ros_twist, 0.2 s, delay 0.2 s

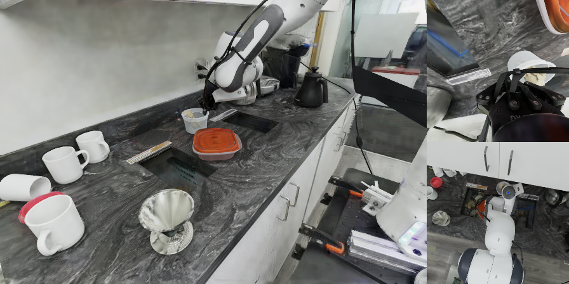R 728 -32 68, 45 -1 -89, 25 96 12, 6. Camera 134 575 402, 59 -64 -50, -75 -66 -4

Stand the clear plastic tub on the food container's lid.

twist: {linear: {x: -0.002, y: 0.000, z: -0.001}, angular: {x: 0.01, y: 0.01, z: 0.01}}
gripper: {position: 0.000}
